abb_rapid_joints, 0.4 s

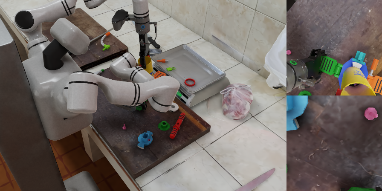R joints 61 91 -137 -113 -127 -84 63, 301 -49 63, 28 16 -95, -52 85 -1, 51. L joints -109 -90 115 42 95 107 -8, 369 -12 265, 5 -8 -100, 74 67 -2, 62. Camera -221 -833 1010, 42 60 -68, 82 -58 0
T_ROB_R: MoveAbsJ [60.7,91.1,-137.0,-112.6,-127.1,-84.0,62.7], vmax, fine, tool0;
T_ROB_R: g_MoveTo 51.2;
T_ROB_L: MoveAbsJ [-109.1,-89.9,114.7,41.9,95.0,107.2,-8.1], vmax, fine, tool0;
T_ROB_L: g_MoveTo 62.0;

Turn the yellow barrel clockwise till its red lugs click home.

T_ROB_R: MoveAbsJ [60.4,91.3,-137.4,-113.2,-127.5,-83.9,63.3], vmax, fine, tool0;
T_ROB_R: g_MoveTo 36.3;
T_ROB_L: MoveAbsJ [-108.3,-89.6,114.9,43.3,94.8,106.8,-8.9], vmax, fine, tool0;
